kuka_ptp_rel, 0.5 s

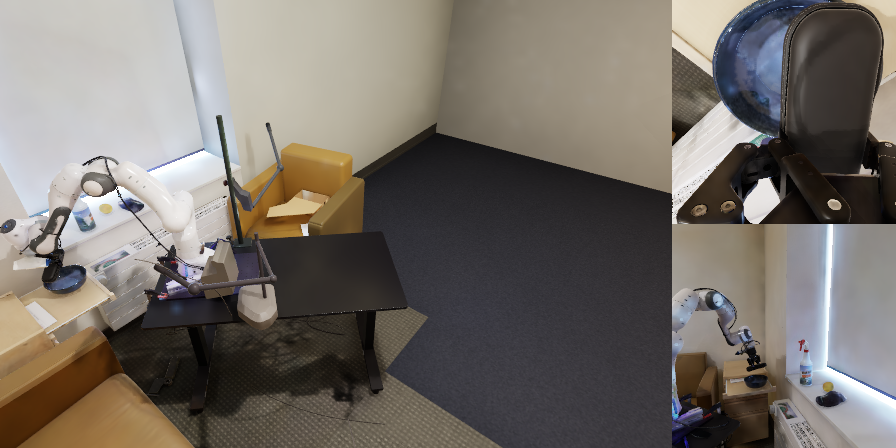R joints 2 39 0 -99 -29 132 110, 659 -47 102, -1 -36 -93, 100 1 -1, 58. Camera -537 1568 1367, -9 -82 -57, -99 11 0

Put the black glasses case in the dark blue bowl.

PTP_REL {A1 -0.97, A2 4.76, A3 -1.87, A4 -0.94, A5 -1.93, A6 6.17, A7 1.25}
GRIP(18.5)
